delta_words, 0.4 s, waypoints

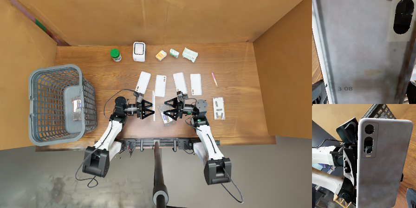R 53 756 92, -100 3 9, 8 76 65, 94. L -29 801 93, 99 10 5, 11 -78 -62, 81. Camera 1019, 0 99 15, 100 0 0

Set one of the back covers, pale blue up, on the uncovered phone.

R right 4 down 6 near 6 tipnear 5 ccw 2 tipleft 1 open 1 L right 17 up 15 near 23 tipnear 2 cw 7 tipright 3 close 5
